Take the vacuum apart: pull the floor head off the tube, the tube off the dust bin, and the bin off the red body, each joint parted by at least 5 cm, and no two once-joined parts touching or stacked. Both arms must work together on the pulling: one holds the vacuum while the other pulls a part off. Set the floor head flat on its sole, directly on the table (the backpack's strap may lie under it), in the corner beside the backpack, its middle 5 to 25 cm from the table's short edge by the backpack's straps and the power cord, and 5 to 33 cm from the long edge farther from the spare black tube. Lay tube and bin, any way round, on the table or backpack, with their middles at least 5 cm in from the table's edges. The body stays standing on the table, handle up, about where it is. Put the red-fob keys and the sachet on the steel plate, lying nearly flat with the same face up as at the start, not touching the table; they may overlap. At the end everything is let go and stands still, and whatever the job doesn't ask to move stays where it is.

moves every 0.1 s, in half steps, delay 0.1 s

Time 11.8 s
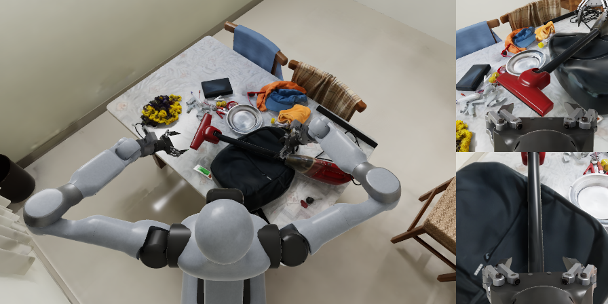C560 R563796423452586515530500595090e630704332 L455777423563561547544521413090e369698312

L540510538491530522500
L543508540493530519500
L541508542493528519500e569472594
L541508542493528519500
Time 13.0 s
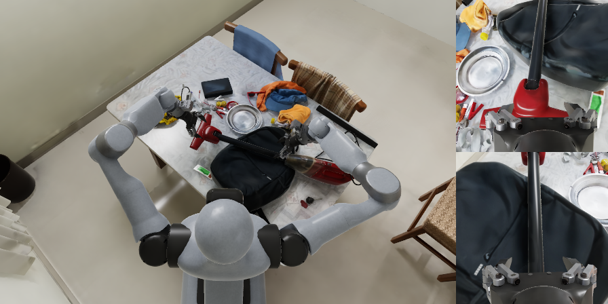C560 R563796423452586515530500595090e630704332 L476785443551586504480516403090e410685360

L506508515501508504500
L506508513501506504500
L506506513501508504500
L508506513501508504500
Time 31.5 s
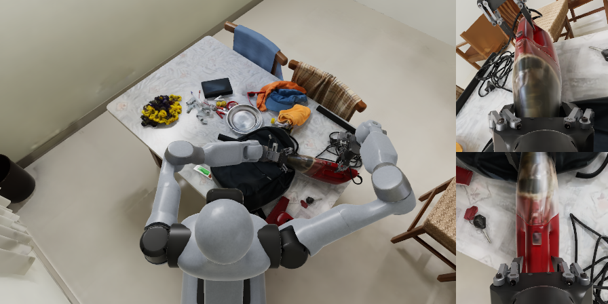C560 R636799400490600498528504596051e625685324 L595812413583556508474550417084e452739379

R501498504 L498500502
R500496502 L496500503
R500496502 L490500504
R502496502 L486500504
R506498501e491490507 L481500507
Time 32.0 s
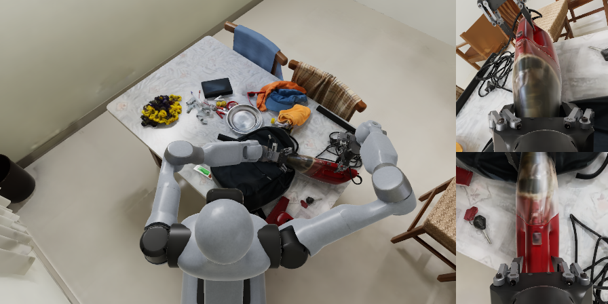C560 R636799400490599499528504596051e625685323 L595812413583555508474550417084e451739379

R510498500e489488510 L478500512e488482504
R516496500 L476500512e486480504
R520498499 L472502514
R522498499 L470504517
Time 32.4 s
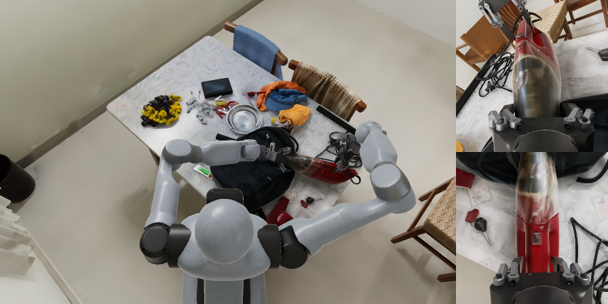C560 R635799401488599499527504596051e624684324 L592811413583555507474550417084e449737380

R522498499 L470504517
R506496501 L490484504499500496490
R504496501 L496472501499500494490
R504496501e491490509 L498474502499500494490
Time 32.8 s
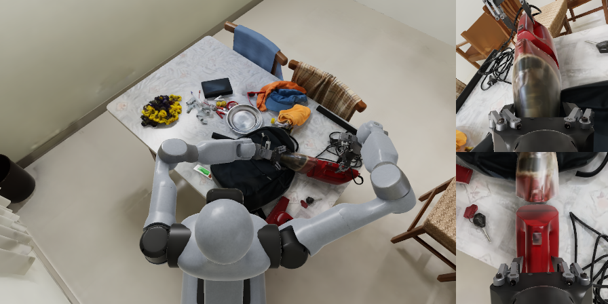C560 R638799400490600499528504596051e624683324 L587811415583555508475550417083e445736380

R502496502e489490510 L497470505499500492490
R500498502 L492468503497500492490
R497498505 L489466506496500490490
R495498505 L493466505498500490490
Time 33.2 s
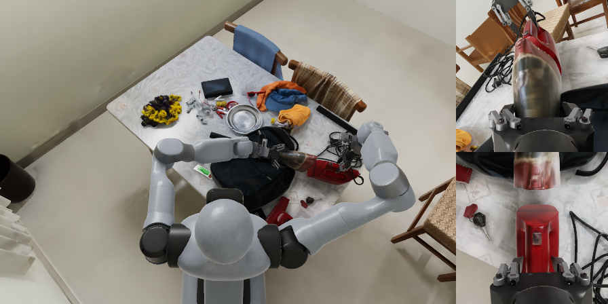C560 R638799400491600499528504596051e623682325 L585806416585552507476550416083e442735380

R493498505 L489472506499500492490e484482500
R491500505 L487472506499500494490e484478500
R489500506 L479476509499500496490
R489500506e488490512 L479476507
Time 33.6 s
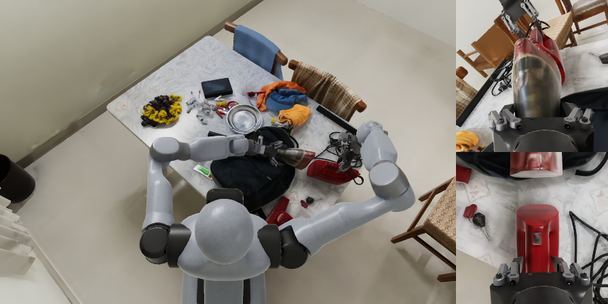C560 R638799400491600499528504596051e623682325 L582802417588548506479550416083e438732379

R488500504e488490512 L490482504
R494500501500500500525 L491482505
R496500501500500500525 L483486505
R496502499498500502522 L485488508
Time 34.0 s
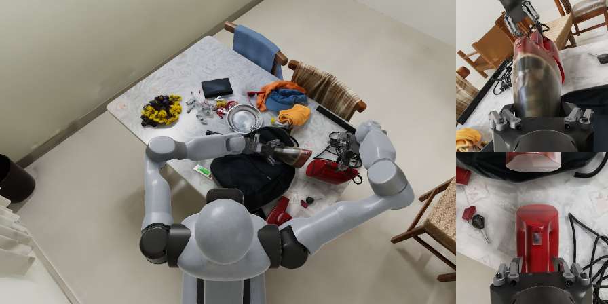C560 R637799401491600499528503596060e622681326 L578800418588548506479550416083e435731379

R496498499498500502514 L487490510501498496490
R500490498500500500509 L485492510
R500486500500500500506 L478498518502498500490e490486500
R499486496 L477498520e492484499
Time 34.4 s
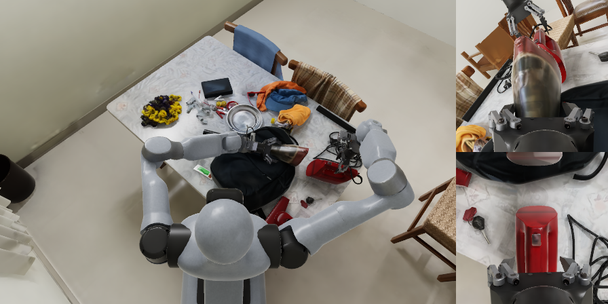C560 R636798401490600499528503596081e621681326 L575799420588546507480550416083e431731378

R500488498 L477496520504500499490
R500486500e488484504 L475496522
R500488498e486484504 L479498519
R504488497500500498508 L481498519504498499490
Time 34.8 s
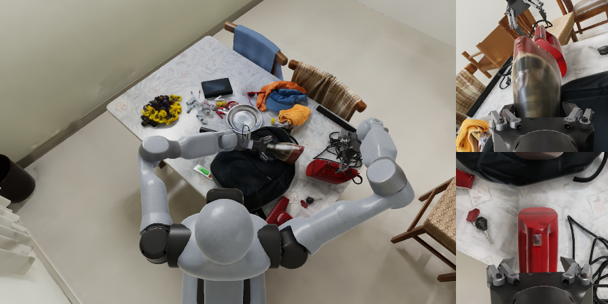C560 R636795401490600499528504596082e620679326 L570799423588546507480552417083e429729378

R502488498500500500508 L479498519
R500486498500500500505 L477496520
R500486498 L477496520504500499490
R498486498 L475498524
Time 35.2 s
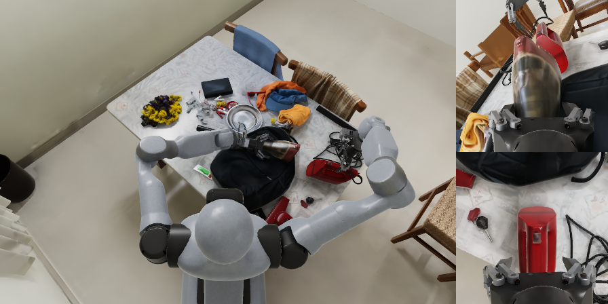C560 R637792401491600500528503596089e619677325 L565799426588546508480554418083e427729377

R500488498 L475498522504498499490
R500490498e487486508 L479498519
R488492502e481484511 L486500512
R481492505 L491504507e500490500
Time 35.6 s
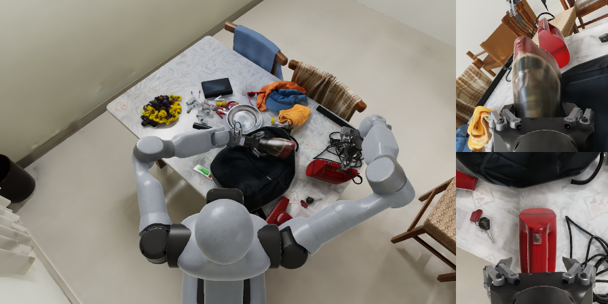C560 R636789401491600499528503596089e618675326 L561799430588546510480555419083e424728377

R472496504 L491506505e502490502
R469496507 L491506505
R467494509 L493506505
R469494509 L491506505
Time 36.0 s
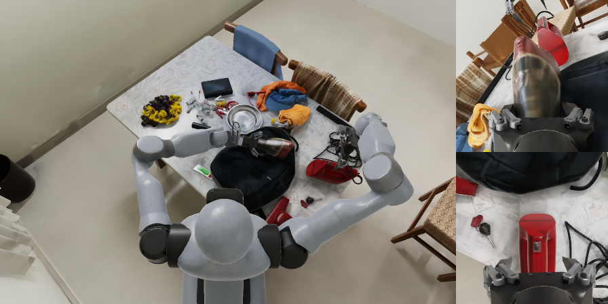C560 R631788403491600499528503596089e616673327 L559800430588546510480556419083e424727377

R477498506 L491508505
R486500502e485490510 L495508505
R494500501e485492510 L498510502
R501502496 L498508502500498500514
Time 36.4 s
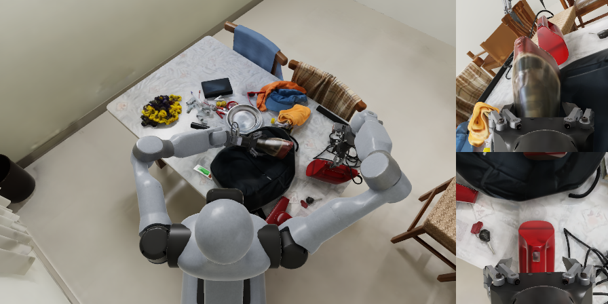C560 R627787404491600500528503596089e614671328 L558801431589545510480556419083e424728377

R501504496 L498506500500500500508
L500504500498500500506
L500504500
L500504500
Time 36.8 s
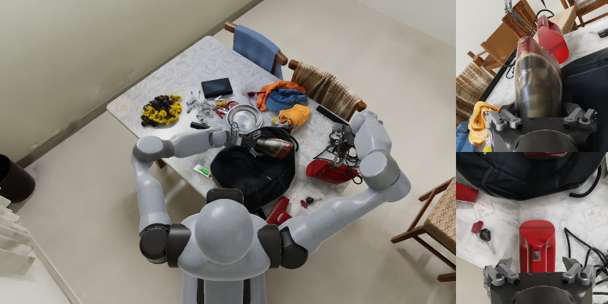C560 R628787404491600499528503596089e613671328 L558801431589545510480556419089e424728377

L500504498
hold
R472472502 L475468498
R446440504 L450432494
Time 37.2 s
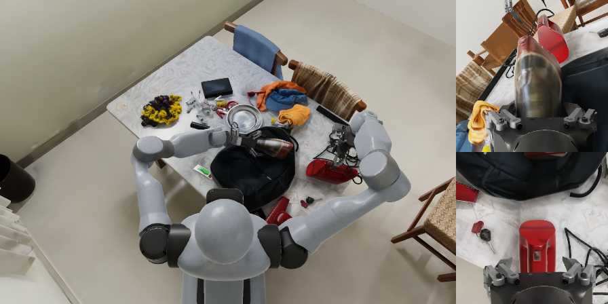C560 R627787404491600499528504596089e612670328 L557801430588546510480555419089e422727376

R429424509 L435410512
R425428510 L436410518
R454460503 L463448512
R486488500 L489478506
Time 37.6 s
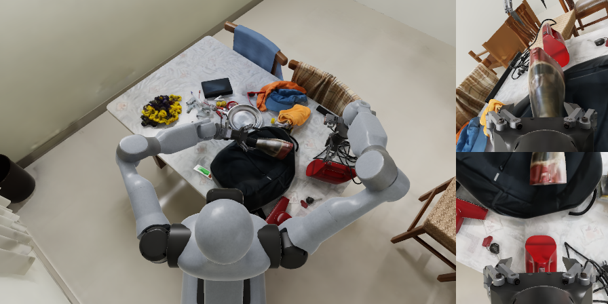C560 R614773405491600499528503596089e607663325 L545787433588546510481555419089e413719372

R499502496 L503498493
hold
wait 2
L486500504499500504500
L471502511495498509500
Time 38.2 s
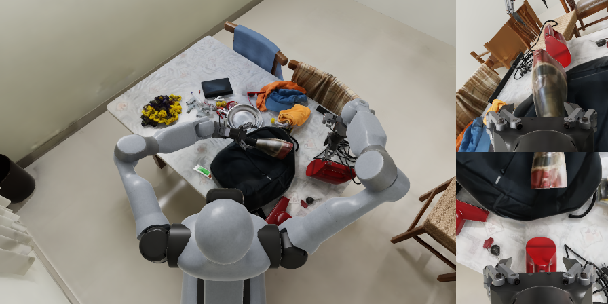C560 R613773405491600499528503596089e606663325 L544786432588546509480555419089e411718372

L449504522493494517500
L432508529492494524500
L447502524495494517500
L445504527493494517500
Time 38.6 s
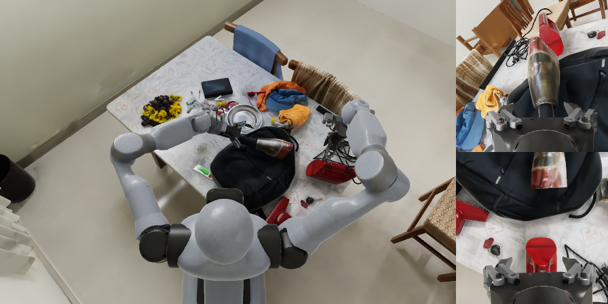C560 R613773405491600499528503596089e606663325 L535787435582557509476548415089e410713370

L435510522490496524500
L446502529495494519500
L449500526493494517500
L437510522490494524500
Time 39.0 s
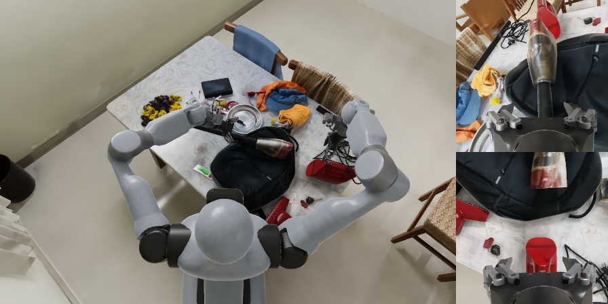C560 R613773405491600499528503596089e606663325 L523788439573568507472538412089e410709370

L445504527493494519500
L449502524493496517500
L445508523491496520500
L447504526495494517500
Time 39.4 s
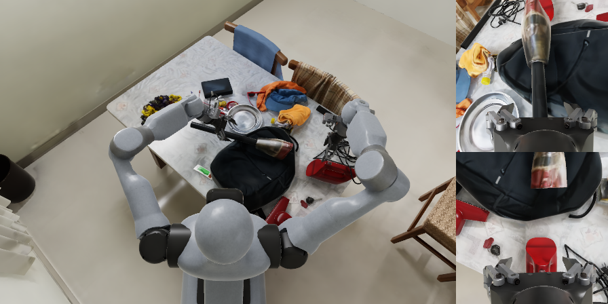C560 R613773405491600499528503596089e606663325 L512790442562579503470527409089e413705370

L469500519498496510500
L474502512497498509500
L473504510496498511500
L472502514498496510500
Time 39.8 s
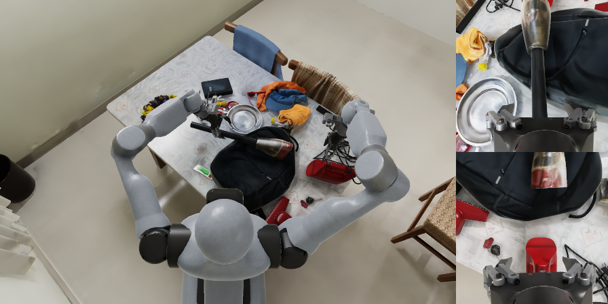C560 R613773405491600499528503596089e606663325 L505791445555583501470522407089e415703371

L478502514499496508500
L479502509497498507500
L483502507497498507500
L485502508
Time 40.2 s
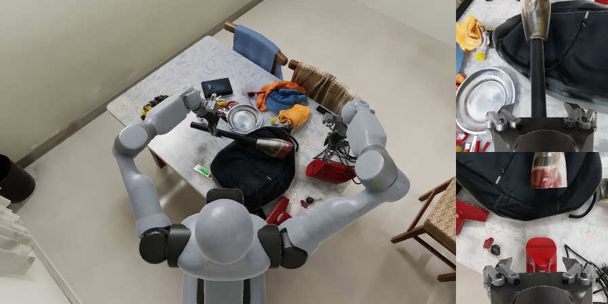C560 R613773405491600499528503596089e606663325 L501791447550586500470518406089e417703371

L485502506499500506500
L483502507497500507500
L491500507
L495500505
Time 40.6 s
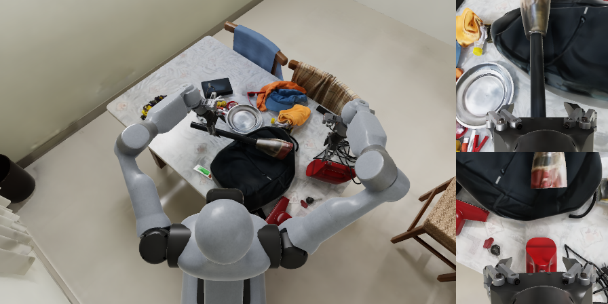C560 R613773405491600499528503596089e606663325 L499791448548588499470516406089e418702372

hold
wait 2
R471506521503500504500e496504513
R396524571510500513500e483512545
R311546614516498524500e468524582
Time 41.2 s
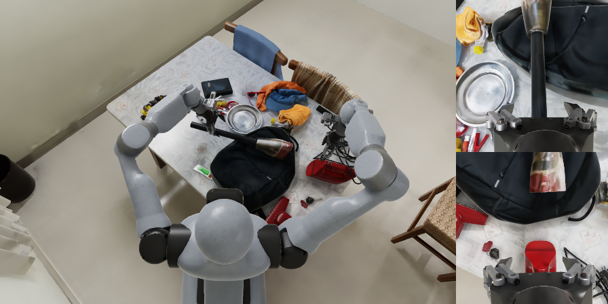C560 R608774409488599501529502596089e605664328 L498791448547588499470515406089e419702372

R265560615513498530500e461536599
R274562584507502529500e465542590
R345544546503502520500e477532560
R436520516501498508500e490514524
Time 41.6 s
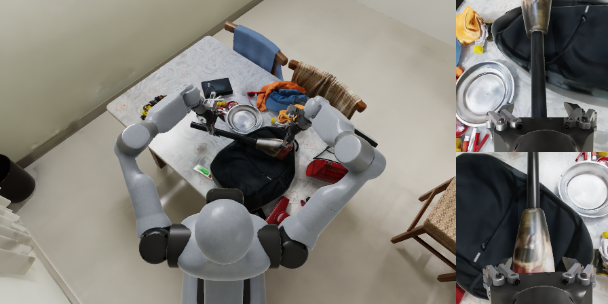C560 R565785429469595510530500595089e599670343 L498791448547588499470515406089e419702372

R486504504
hold
hold
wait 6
R494510501500502500500 L502510500500500500461
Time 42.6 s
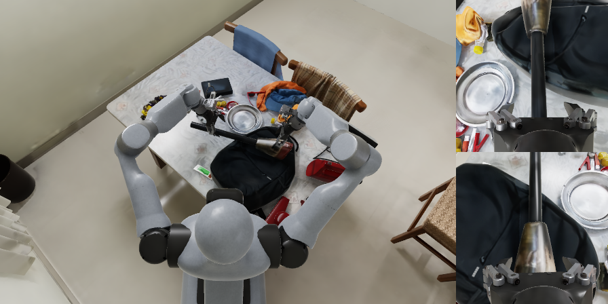C560 R560786430467594510529500596089e598671346 L498791448547588499470515406089e419702372

R490522502 L506522499500500500461
R486528498498504500500 L508528499500502500472
R485530496 L508528499500502500490
R485528496498504500500 L509526503
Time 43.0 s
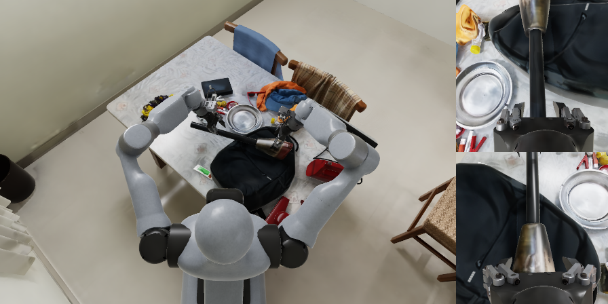C560 R559790431467594511531500595089e598672348 L499795448547588499469515406052e419704373

R489520496 L504520501
R489520496 L506520501
R490526498 L510522502
R490532498 L514526500
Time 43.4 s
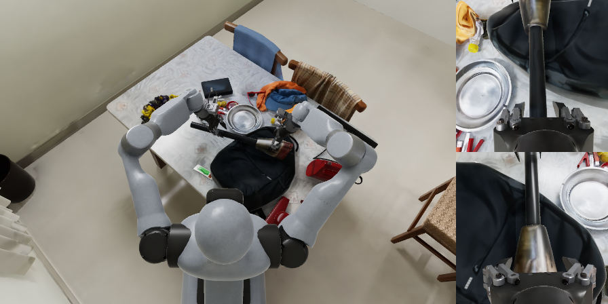C560 R557794432468594512533500594089e597674350 L501799448547588499470515406051e421706374

R490530498 L512526500
R491518497 L506516501
R494512499 L502510502
R494510501 L503508504
